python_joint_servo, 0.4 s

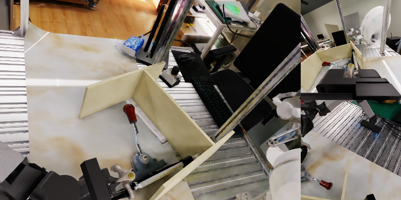R joints -41 129 95 24 -54 4, 533 -275 164, 97 24 -11, 21 -95 -21, 6. Camera 325 -509 765, 45 57 -68, 89 -30 34
arm.servo_j([-0.710, 2.255, 1.657, 0.411, -0.944, 0.062])
arm.gripper.move(0.006)

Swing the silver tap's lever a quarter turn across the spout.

arm.servo_j([-0.709, 2.307, 1.774, 0.352, -1.038, 0.074])
arm.gripper.move(0.000)
